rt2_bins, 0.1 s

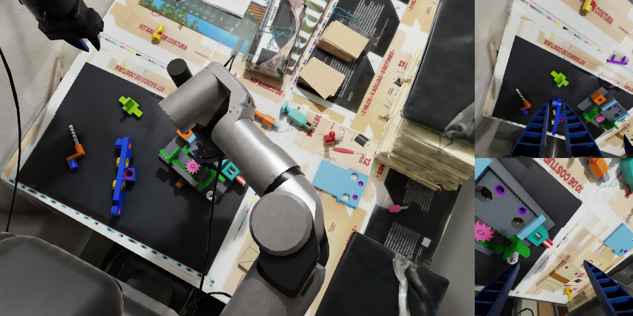R 384 -89 131, -6 -25 -97, 60 -78 17, 93. L 456 307 228, -2 -8 -100, 50 -86 6, 20. Camera 229 -168 971, 19 10 -98, 44 -90 0

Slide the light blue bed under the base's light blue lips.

0 131 121 128 127 124 113 23 128 128 128 128 128 128 204
